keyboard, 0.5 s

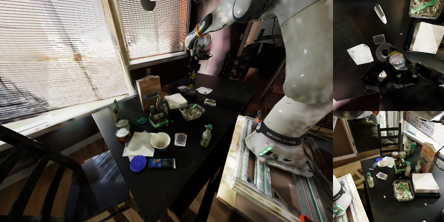R 243 293 961, 0 100 -1, -89 0 -45, 54. Camera 541, -2 59 80, 100 4 0

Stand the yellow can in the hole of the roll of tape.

> d20 f25 w31 x41
